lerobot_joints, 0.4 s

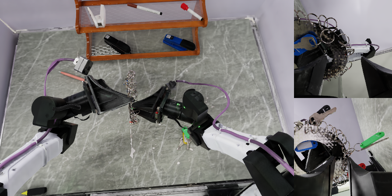R joints 30 106 40 53 -35 101, 317 20 150, 41 89 -18, -36 -2 -93, 27. L joints -16 96 42 69 56 -86, 310 41 262, 27 -95 15, -31 6 95, 77. Camera 147 -5 748, 31 -1 -95, -7 -100 -1
{"right_j1.pos": 29.9, "right_j2.pos": 105.7, "right_j3.pos": 39.7, "right_j4.pos": 53.1, "right_j5.pos": -34.7, "right_j6.pos": 101.5, "right_grip.pos": 31, "left_j1.pos": -16.4, "left_j2.pos": 96.1, "left_j3.pos": 41.7, "left_j4.pos": 68.9, "left_j5.pos": 56.2, "left_j6.pos": -86.1, "left_grip.pos": 85}

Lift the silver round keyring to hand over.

{"right_j1.pos": 29.9, "right_j2.pos": 105.7, "right_j3.pos": 39.7, "right_j4.pos": 53.3, "right_j5.pos": -34.7, "right_j6.pos": 101.5, "right_grip.pos": 0, "left_j1.pos": -16.7, "left_j2.pos": 96.4, "left_j3.pos": 42.1, "left_j4.pos": 68.1, "left_j5.pos": 54.7, "left_j6.pos": -84.9, "left_grip.pos": 84}
